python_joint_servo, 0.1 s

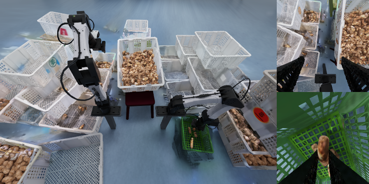R joints -98 152 50 14 -6 -64, -24 -498 59, 9 -4 -99, -57 -82 -2, 25. L joints 13 78 100 -85 7 10, 276 275 619, 47 -2 -88, 1 -100 2, 94. Camera -404 7 1039, 62 -1 -78, 0 -100 1
right.servo_j([-1.713, 2.656, 0.877, 0.242, -0.113, -1.111])
right.gripper.move(0.025)
left.servo_j([0.223, 1.356, 1.745, -1.483, 0.124, 0.173])
left.gripper.move(0.094)

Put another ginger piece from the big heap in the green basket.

right.servo_j([-1.721, 2.679, 0.876, 0.295, -0.153, -1.117])
right.gripper.move(0.020)
